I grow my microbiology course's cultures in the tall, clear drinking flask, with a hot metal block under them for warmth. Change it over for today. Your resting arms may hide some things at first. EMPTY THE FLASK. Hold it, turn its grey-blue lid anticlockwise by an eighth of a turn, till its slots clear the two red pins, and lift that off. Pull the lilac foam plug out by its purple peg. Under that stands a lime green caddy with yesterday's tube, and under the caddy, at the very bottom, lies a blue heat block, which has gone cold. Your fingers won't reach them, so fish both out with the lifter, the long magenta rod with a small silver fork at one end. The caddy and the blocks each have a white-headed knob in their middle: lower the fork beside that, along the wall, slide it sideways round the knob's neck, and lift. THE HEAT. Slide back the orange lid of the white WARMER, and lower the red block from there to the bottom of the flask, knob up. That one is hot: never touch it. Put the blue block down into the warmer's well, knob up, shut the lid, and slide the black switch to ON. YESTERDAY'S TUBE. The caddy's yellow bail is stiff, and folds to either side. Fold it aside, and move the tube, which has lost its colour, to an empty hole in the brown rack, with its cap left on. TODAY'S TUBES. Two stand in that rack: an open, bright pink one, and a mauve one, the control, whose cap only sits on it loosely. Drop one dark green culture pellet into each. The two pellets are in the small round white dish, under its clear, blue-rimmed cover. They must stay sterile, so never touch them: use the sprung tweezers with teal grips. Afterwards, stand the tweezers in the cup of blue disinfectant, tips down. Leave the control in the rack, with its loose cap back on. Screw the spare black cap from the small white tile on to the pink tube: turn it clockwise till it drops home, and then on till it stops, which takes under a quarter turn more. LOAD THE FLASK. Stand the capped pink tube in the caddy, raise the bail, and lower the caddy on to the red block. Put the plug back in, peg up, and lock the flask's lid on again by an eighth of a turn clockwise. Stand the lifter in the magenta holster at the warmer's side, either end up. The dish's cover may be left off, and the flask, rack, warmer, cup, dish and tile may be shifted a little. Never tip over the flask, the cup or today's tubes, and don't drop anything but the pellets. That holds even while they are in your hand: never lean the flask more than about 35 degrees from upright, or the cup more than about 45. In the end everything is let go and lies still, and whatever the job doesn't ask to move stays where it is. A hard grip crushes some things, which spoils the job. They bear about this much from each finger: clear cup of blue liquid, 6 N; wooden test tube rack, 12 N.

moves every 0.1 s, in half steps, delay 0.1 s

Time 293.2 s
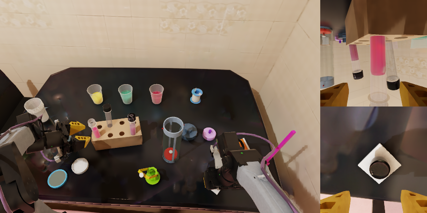C550 R553684317497599513600502507050 L434665358577542549446500584051

R512514521510502495500
R512508519510502495500
R510510517508500497500
R507510513506500497500
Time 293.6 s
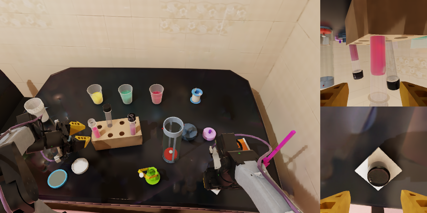C550 R554687318498599513600501507050 L434665358577542549446500584051

R507514511504500496500
R507510511
R507504511506500497500
R507498511508500497500
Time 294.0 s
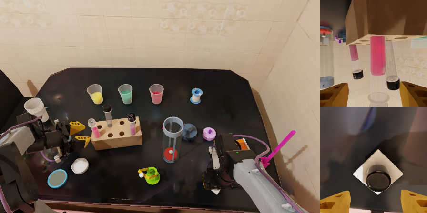C550 R554689318498599512600501507050 L434665358577542549446500584051

R507498509508500497500
R507498509508500497500
R507498509508500497500
R507496509506500497500
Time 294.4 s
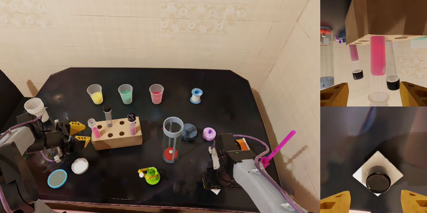C550 R554689318498599512600501507050 L434665358577542549446500584051

R505494508506500499500
R505494506
R502494504
R502496502
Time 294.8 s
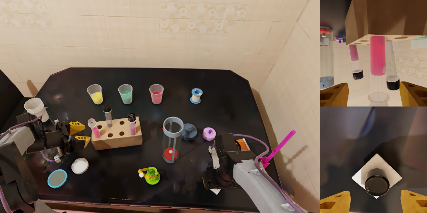C550 R554689319499599514600500508050 L434665358577542549446500584051

hold
hold
hold
hold
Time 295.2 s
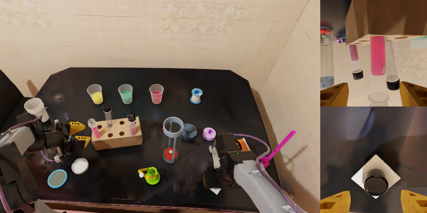C550 R554688319499599515600500507050 L434665358577542549446500584051

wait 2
R501502510498500500500 L506514501496500500500
R502502520496502498500 L514528503494498501500
R501520514486502499500 L521532512494498501500
R503536508478502498500 L520526522
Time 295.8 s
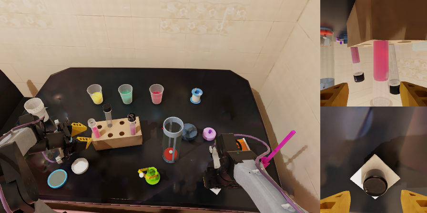C550 R555690319499599512600500507050 L436668357577543547447503584051

R502536504478502498500 L517510537504498502500
R502532500480502498500 L514502543508498501500
R501514506490502499500 L513502539506498501500
R501504512 L513504533
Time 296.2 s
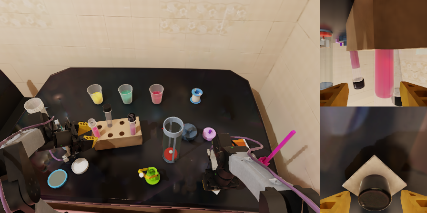C550 R555696318500600500600500507050 L440668361577543547447501585051

R501496514 L506508522
R501496512 L499510514
R501496512 L495510510
R501496512 L495508508
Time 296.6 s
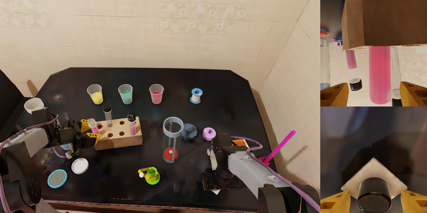C550 R555696318500600501600500506050 L441668363577542548447500585051

R501498510498502498460 L497508506
R500500502498502498460 L497508506
R500502496498500498469 L497508506
R499502494498500500472 L498510504
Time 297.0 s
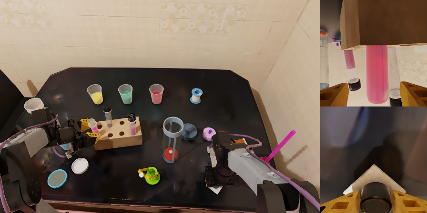C550 R555696320500600501600500506029 L441668363576542549446500584051

R499502494498500500472 L498510502
R499502494498500500472 L500508500
R499502494 L500506500500502498460
R499502494 L500502500500502498460
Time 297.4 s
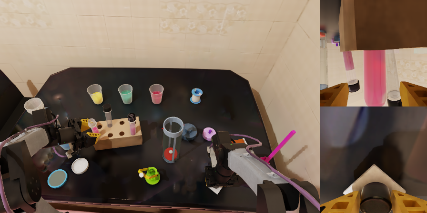C550 R555696320500600501600500506029 L441669364576543549446500584032

R499502494 L500500500500502498468
R499502494 L500500500500500500479
R499502494 L500500500500500500479
R499502494 L500500498500500498479
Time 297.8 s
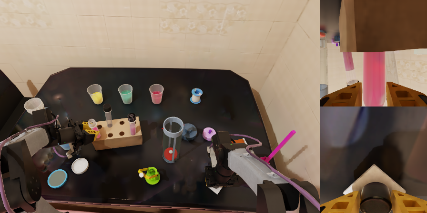C550 R555696320500600501600500506029 L441669364576542549446500584021

R499488486494500501490
R500474478490500499490
R500452476490500499490 L500482502502502500490
R501430484 L499464506
R500412496 L499456506
R500412498 L498450504
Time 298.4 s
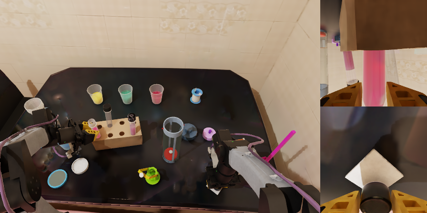C550 R555689318501600497600500506029 L441668364577543548446501584021

R499434494 L500458502
R501440490 L500448498
R501436492 L500432498
R500442500502500500490 L500426498506500501490
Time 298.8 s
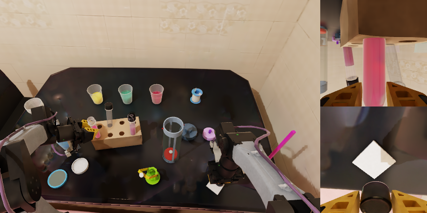C550 R555680318501600495600500506029 L441666364577543547447504585021

R498454504506500499490 L502428498508500501490
R498470502 L504434496510500501490
R498476504506500499490 L504438496508500501490
R499474512510500501490 L502438496510500503490
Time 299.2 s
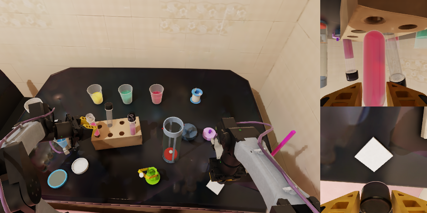C550 R555676318501600496600499506029 L441662364577543546447504585021

R499476514510500501490 L500436498510500503490
R499476512510500501490 L500440498510500503490
R499476512510500501490 L502448498510500501490
R499478508508500501490 L502454496510500501490
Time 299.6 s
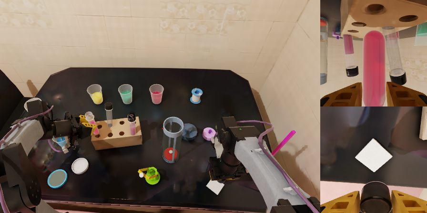C550 R555676319501600496600499506029 L441660364577543546447505585022

R497478508508500501490 L502456496510500503490
R497478508508500501490 L502456496510500503490
R499480508508500501490 L504456496510500503490
R499484506506500501490 L502460498510500503490
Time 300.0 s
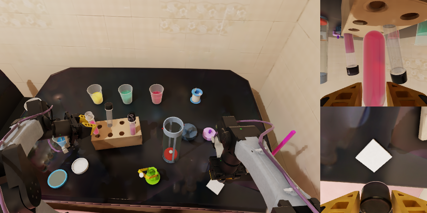C550 R555675319501600498600499505029 L441657364577543547447503585022

R498490504 L500472502506500501490
L498490502
hold
L500504500
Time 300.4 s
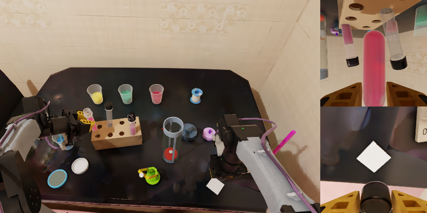C550 R555673320501600500600499505029 L441653364576542548447499585022

L502504500
L502504500
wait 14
R494500495500490500490 L505506492501504506490
R489500489500480500490 L511510483503510512490
R483492483502468500490 L519512468506518522490
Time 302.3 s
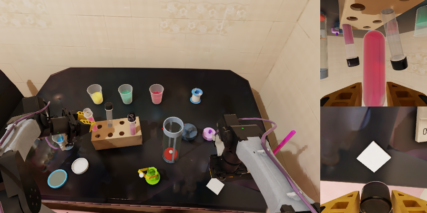C550 R555673320501600500600499507029 L441654363577543548447499585022

R476482478506456499490 L526512456509524531490
R469476471506448499490 L533508445511530539490
R469472467508446499490 L533498441514534543490
R467474467506444499490 L531494439518538545490
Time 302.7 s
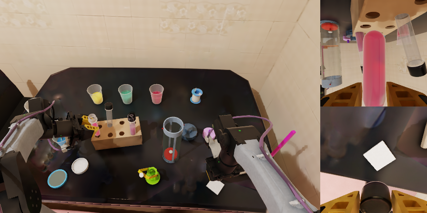C550 R551670318500600503596499528029 L446656357578550539459492591022

R467474469506444499490 L529494441518542545490
R466472473506442499490 L527512441518544545490
R464470475508442499490 L525528438516546541490
R462466481508442499490 L519534446515542539490
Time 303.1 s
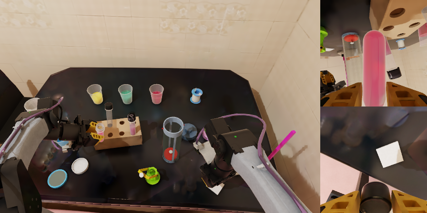C550 R545667314499600506585498553029 L453658350576560526481482596022

R462464483510442499490 L516538452515540535490
R463464485510442499490 L509530463512530527490
R460466483510442501490 L504518474510520521490
R459466486508444499490 L498508480508512517490
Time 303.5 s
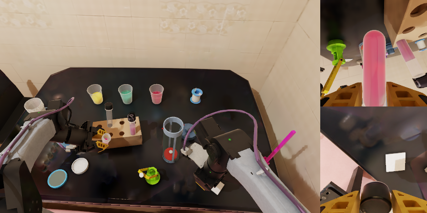C550 R538662313497600509567496574029 L456662346574565518498476597022

R459468488508444499490 L497504484505508514490
R457468490508444499490 L495502486505506514490
R457472492508444499490 L495502486503506512490
R453472494508442497490 L495502486503504512490
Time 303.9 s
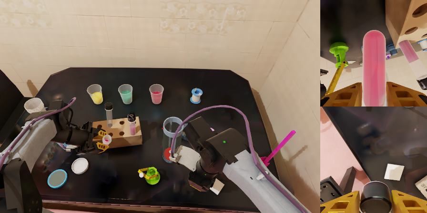C550 R531657312493599512544492589029 L456663345573566518500475597022

R451472494508442497490 L495500486503504512490
R448472497508442497490 L495500486503504510490
R448470499508444499490 L497500490501502506490
R446470501510444499490 L497502494
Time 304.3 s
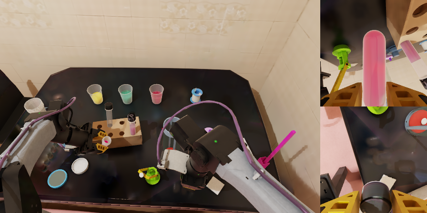C550 R522652312490599514518488598029 L455663344570569518502473596022

R444470501510442499490 L500502496
R440470501510442499490
R438470503510442497490
R434472506512442499490
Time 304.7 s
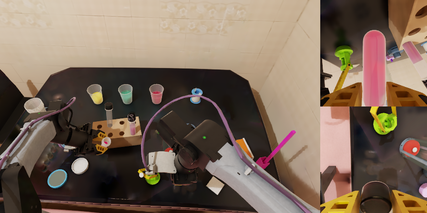C550 R513646313486598515491483598029 L455663343570570517503474597022

R432472508512442499490
R431472510514442499490
R429472514514442499490
R425474517516442499490
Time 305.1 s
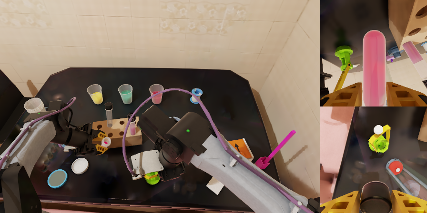C550 R501641316481597517465477591029 L455663343570570517503474597022

R425476519516442499490
R422478521516442499490
R420480523518442496490
R418484527520442496490
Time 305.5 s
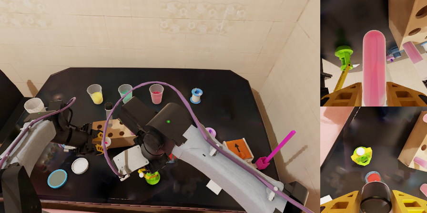C550 R489637320476595519442470576029 L455663343570570517503474597022

R418488531520442496490
R446494521516458497490
R446496527516460499490
R441496533520460500490
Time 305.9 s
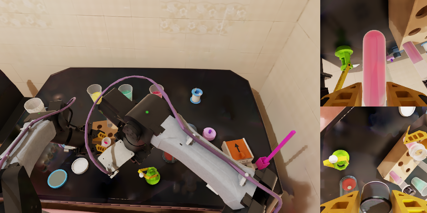C550 R479636325474594520427467560029 L455663343570570517503474597022

R437494536520464502490
R436506544520462500490
R434508552522462502490
R440506549522468504490
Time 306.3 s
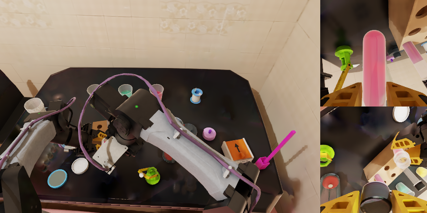C550 R472636331471593522418464544029 L455663343570570517503474597022

R446510547520474504490
R449510541519478506490
R449508541517482507490
R461506532513488507490
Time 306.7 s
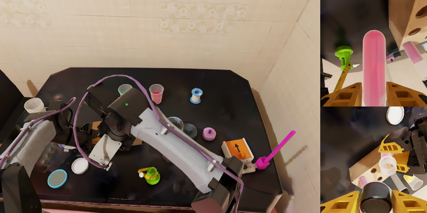C550 R466638335469592524413462532029 L455663343570570517503474597022

R468510527510492505490
R478514520508494505490
R479518518506496505490
R481524516
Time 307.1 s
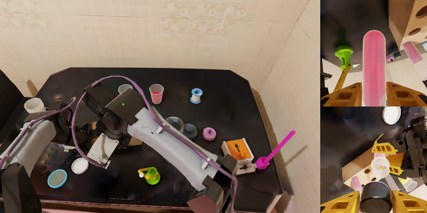C550 R464640337467591525413461529029 L455663343570570517503474597022

R483522516504498504490
R483518516
R485514513
R485512513
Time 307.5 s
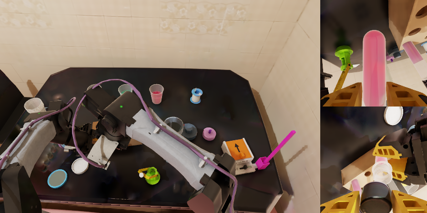C550 R463643337468592524412462529029 L455663343570570517503474597022

R485508513504498504490
R485504513504498504490
R487504511504498504490
R487504513504498504490
R487504511504498504490
R487504511504498504490
R487504511
